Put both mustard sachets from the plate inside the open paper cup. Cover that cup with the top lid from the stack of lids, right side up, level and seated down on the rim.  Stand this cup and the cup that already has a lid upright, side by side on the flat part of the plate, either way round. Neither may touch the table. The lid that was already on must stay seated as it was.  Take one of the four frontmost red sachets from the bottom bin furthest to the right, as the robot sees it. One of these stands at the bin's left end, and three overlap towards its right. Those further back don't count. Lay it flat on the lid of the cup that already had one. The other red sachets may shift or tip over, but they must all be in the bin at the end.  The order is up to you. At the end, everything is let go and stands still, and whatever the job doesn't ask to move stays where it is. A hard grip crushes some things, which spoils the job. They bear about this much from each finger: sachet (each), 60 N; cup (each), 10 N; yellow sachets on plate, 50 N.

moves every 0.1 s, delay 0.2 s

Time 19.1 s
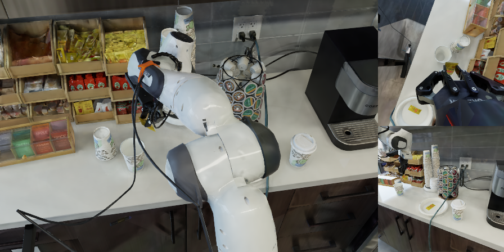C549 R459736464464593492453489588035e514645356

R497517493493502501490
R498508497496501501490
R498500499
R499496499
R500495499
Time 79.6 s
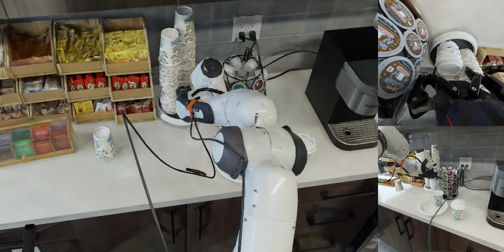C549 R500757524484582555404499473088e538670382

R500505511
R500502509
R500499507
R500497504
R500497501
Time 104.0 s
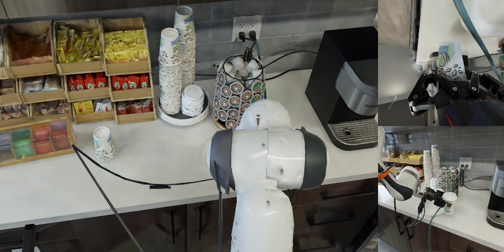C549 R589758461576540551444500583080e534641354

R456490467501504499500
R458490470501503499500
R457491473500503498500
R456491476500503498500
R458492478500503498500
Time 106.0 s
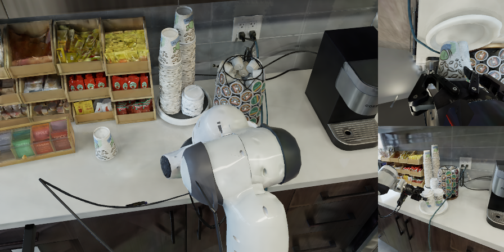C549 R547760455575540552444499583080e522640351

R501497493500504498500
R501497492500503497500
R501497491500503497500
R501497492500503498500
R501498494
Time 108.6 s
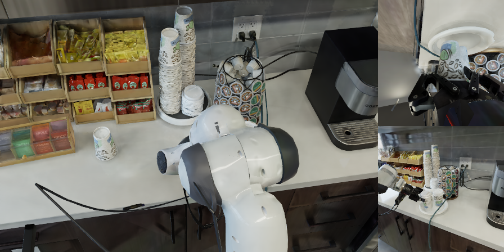C549 R544763453575547547447500585080e521640351

R500503501498499503500
R500504500499499503500
R500504500499500503500
R500502500
hold
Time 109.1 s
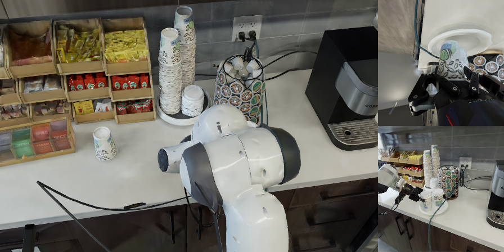C549 R544763453573550546446500584080e521639351

hold
hold
hold
hold
hold
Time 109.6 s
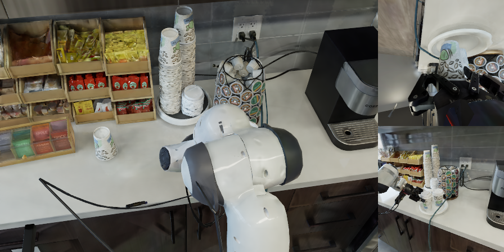C549 R544764453573551546447500585080e522639350

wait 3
R501505500
R501509500
R501511500
R500511502
R500513503
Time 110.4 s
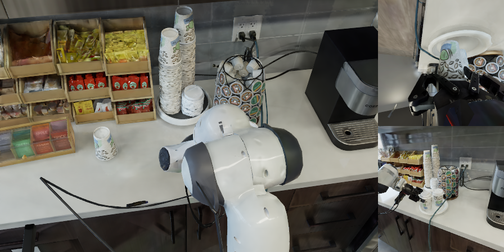C549 R544764453573551546447500585080e522639351

R500514504
R499516504
R499516505
R499514506
R499511507
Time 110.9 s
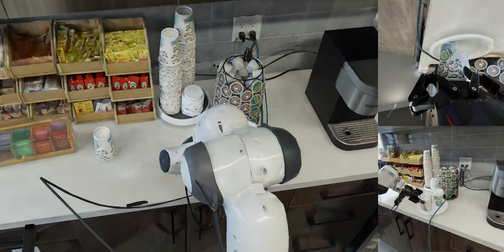C549 R544766452573552545447502585080e522640351

R499509508
R499507509503500500500
R499507509503500501500
R499507509503500501500
R499506509
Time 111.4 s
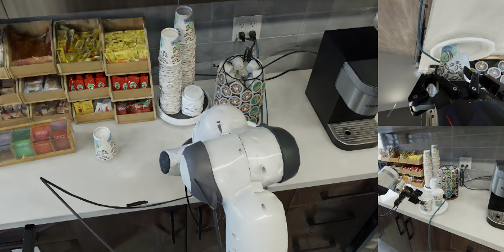C549 R544768451573552544447502585080e521641352

R499505508
R499503506
R499501504
hold
hold
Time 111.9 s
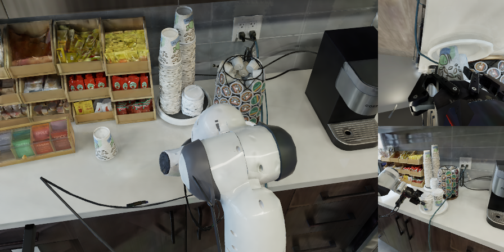C549 R544770453573552545447500585080e521642354

R500498499
R501499498
R501499498
R501499498
R501499498
R501499498
R500499498
R500499498
R500499498
R500499498
R500499498
R500499498
R500498498
R500498499
R500498499
R500498499
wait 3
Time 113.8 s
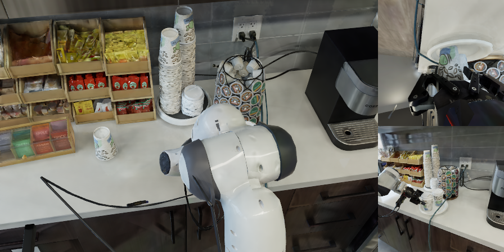C549 R544770453572552546447500585080e521642354

hold
hold
R500500501500499499508
R500500501500499499508
R500500501500500499506
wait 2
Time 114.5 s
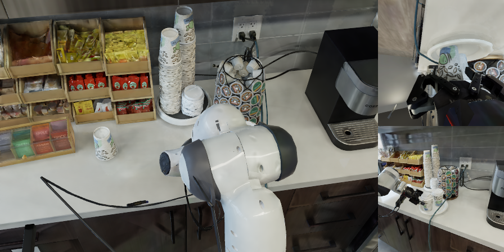C549 R544769453572551546446500584088e521642354

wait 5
R488499493
R475498485
R472497482
R466496476
R464494472
R470493474
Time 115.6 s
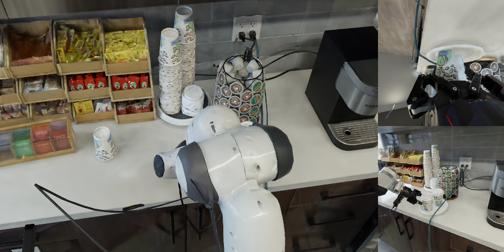C549 R538770451572551547445501583088e519642353

R466492479501500500500
R463491485501498500500
R464492489
R462493497501496500500
R460493505501494500500
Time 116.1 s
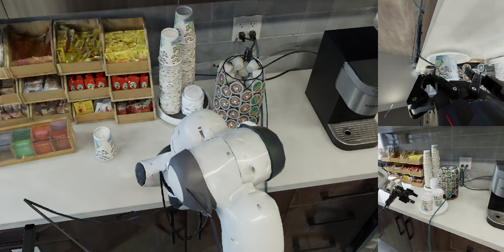C549 R524769446570551550442501581088e515641350

R458493513501493500500
R469494513501495500500
R468496516501494499500
R465499519500492498500
R458500523500490497500
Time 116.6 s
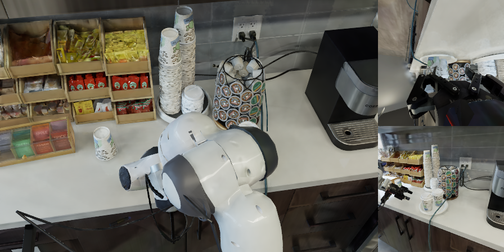C549 R510767447565551556436498577088e512641349

R467502520500492497500
R465503521500491498500
R463503523500491498500
R457502525500489498500
R465503520499492498500
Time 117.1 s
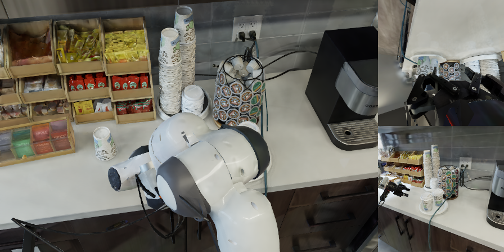C549 R498765452559550563428497570088e509642350

R463505521499491498500
R460505523499490498500
R454505526499488499500
R463506521499491499500
R463507524499491500500
